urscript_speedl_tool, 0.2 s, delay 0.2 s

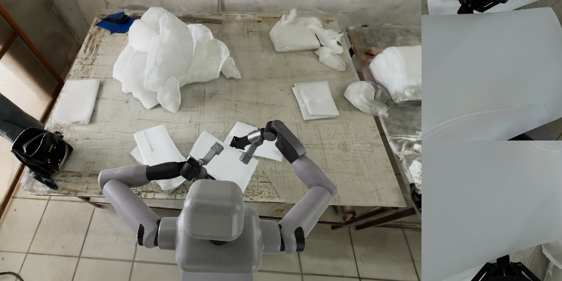R 94 1080 578, -65 75 13, -68 -64 36, 0. L -8 1087 397, 34 93 14, 73 -17 -66, 0. Camera 1253, -1 87 49, 100 1 0

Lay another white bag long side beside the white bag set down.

speedl(in_tool([-0.046, -0.235, -0.008, 0.04, 0.10, -0.14]), a=5) # right
rq_move(255) # right
speedl(in_tool([0.035, 0.161, 0.199, 0.01, 0.01, 0.02]), a=5) # left
rq_move(255) # left
